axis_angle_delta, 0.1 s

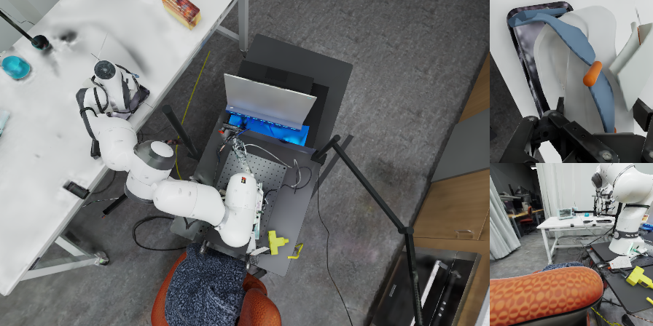R 744 -347 157, 40 -19 -90, 80 -40 44, 80. Camera -43 61 1273, 9 -23 -97, -94 -34 0

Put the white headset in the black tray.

position: 0.2 0.1 -2.6; rotation: 0.77 -0.57 0.29 4.6; gripper: 4.1
